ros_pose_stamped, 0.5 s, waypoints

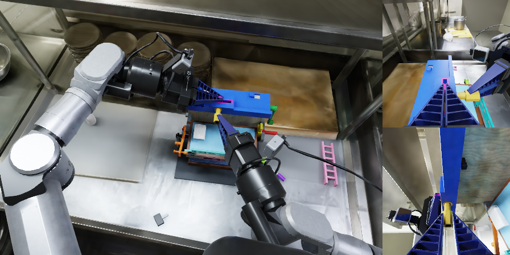R 463 49 284, 87 49 0, 1 -1 -100, 18. L 511 59 309, 6 -97 -21, -100 -6 -2, 4. Camera 95 54 851, 50 10 -86, 19 -98 0
right_pose: {position: {x: 0.4629, y: 0.0493, z: 0.2837}, orientation: {x: -0.612, y: 0.352, z: -0.359, w: 0.611}}
right_gripper: {position: 0.0178}
left_pose: {position: {x: 0.5109, y: 0.0594, z: 0.3087}, orientation: {x: 0.564, y: -0.538, z: 0.461, w: 0.425}}
left_gripper: {position: 0.0044}

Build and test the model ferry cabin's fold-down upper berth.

right_pose: {position: {x: 0.4674, y: 0.0497, z: 0.2835}, orientation: {x: -0.611, y: 0.352, z: -0.358, w: 0.612}}
right_gripper: {position: 0.0000}
left_pose: {position: {x: 0.5103, y: 0.0590, z: 0.3089}, orientation: {x: 0.564, y: -0.537, z: 0.461, w: 0.426}}
left_gripper: {position: 0.0000}
